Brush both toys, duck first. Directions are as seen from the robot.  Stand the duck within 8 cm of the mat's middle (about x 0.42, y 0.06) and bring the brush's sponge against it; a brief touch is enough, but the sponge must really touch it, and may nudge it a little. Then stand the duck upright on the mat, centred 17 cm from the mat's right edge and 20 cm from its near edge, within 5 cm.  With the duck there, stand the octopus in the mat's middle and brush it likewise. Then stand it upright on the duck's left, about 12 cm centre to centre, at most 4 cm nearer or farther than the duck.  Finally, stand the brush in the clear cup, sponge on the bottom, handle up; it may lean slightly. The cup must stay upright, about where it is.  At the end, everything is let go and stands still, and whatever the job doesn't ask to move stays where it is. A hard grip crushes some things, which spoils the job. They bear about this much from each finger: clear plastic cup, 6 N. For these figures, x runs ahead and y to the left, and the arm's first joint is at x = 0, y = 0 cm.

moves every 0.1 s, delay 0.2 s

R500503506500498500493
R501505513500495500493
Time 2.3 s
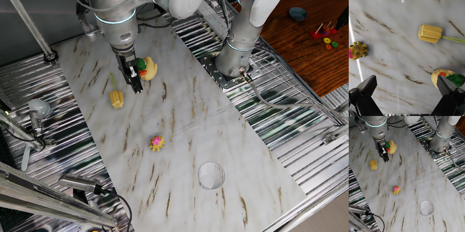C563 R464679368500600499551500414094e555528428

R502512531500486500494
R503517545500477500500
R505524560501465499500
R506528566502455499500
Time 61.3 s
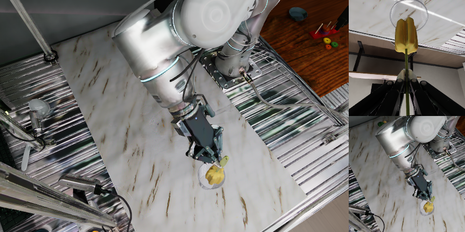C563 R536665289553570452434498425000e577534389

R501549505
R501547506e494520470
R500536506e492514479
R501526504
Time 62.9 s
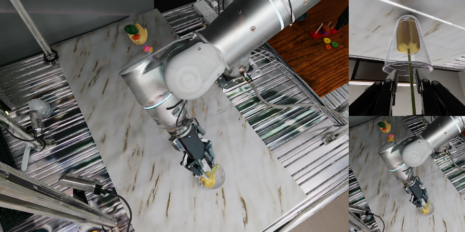C563 R535693290553570453433500425030e576547367

R494492506
R486481512
R480472516
R475463518
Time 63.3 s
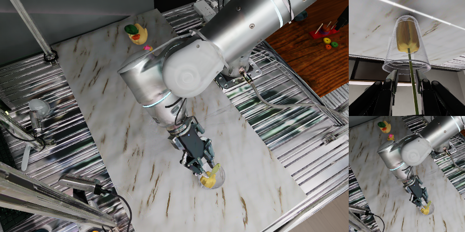C563 R533688294553571454434500425030e575544371

R474460519
R478462515
R482465511e488482533
R490475507e491486526
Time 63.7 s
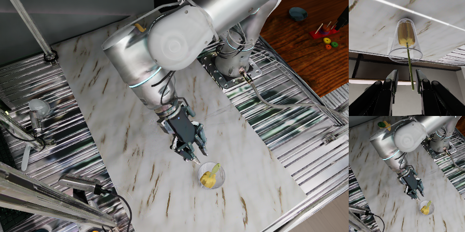C563 R524675301553571453433501425030e571538380

R494483502
R497493502
R499497501
hold
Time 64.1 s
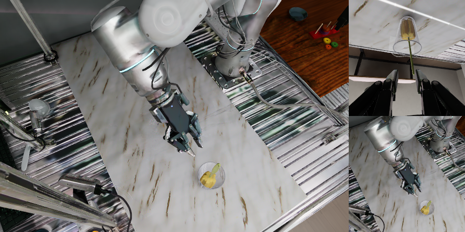C563 R521669302553570453434500425030e569535386

hold
hold
hold
hold
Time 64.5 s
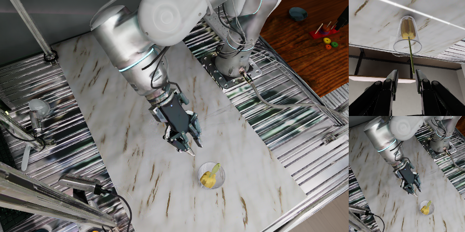C563 R521669302553570452433500425030e569535386

hold
hold
hold
hold
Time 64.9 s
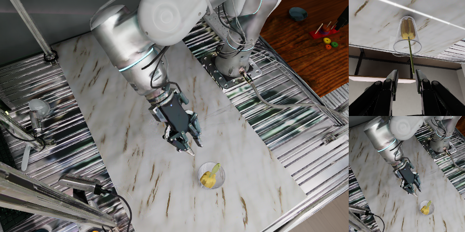C563 R521669302553570453433500425030e569535386

hold
hold
hold
hold
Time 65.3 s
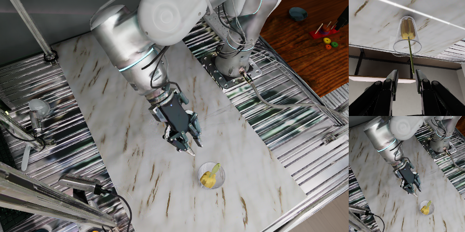C563 R521669303553570453433500425030e569535386

done
